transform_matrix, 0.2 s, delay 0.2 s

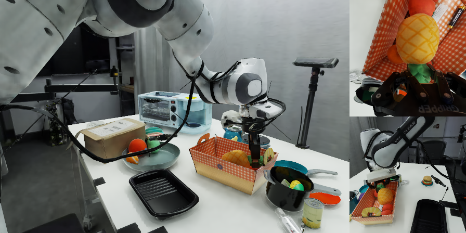R 723 2 73, 6 -7 -100, 80 61 1, 48. Camera 91 -381 421, 59 77 -25, 79 -61 -2
matrix: -0.602 0.796 0.060 0.723 0.793 0.605 -0.070 0.002 -0.092 0.005 -0.996 0.073; gripper: 0.048

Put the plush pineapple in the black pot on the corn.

matrix: -0.603 0.796 0.052 0.723 0.793 0.605 -0.074 0.001 -0.090 -0.003 -0.996 0.081; gripper: 0.008
